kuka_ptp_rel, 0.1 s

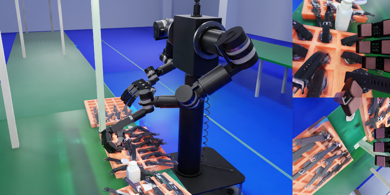R joints 84 -61 -114 -99 -28 -22 20, 325 -243 163, 14 75 -64, 99 -8 12, 80, tips -30 89 162, -5 172 196, -9 197 172, -7 217 144. L joints 39 107 148 34 46 -61 121, 584 209 80, 43 -31 -85, -49 -87 7, 37, tips -23 -98 158, -25 -143 158, -39 -155 128, -37 -172 100. Camera 940 1680 945, -32 -88 -34, -94 34 0

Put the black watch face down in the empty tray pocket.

R: GRIP(80.2)
L: PTP_REL {A1 0.05, A2 0.20, A3 0.17, A4 -0.45, A5 0.09, A6 0.03, A7 -0.44}
L: GRIP(36.6)
